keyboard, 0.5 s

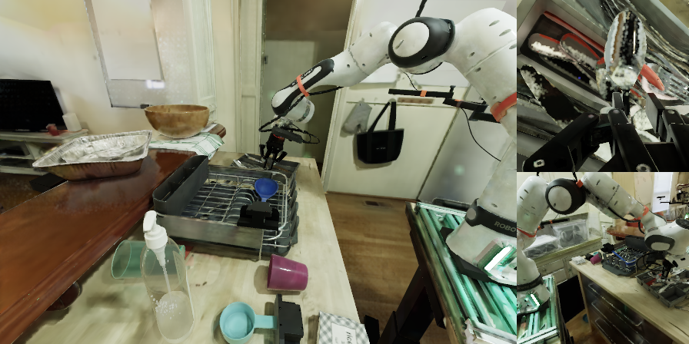R 54 393 869, -29 93 -25, -93 -33 -16, 25. Camera 458, 1 44 90, 100 -3 0

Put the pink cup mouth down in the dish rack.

> r3
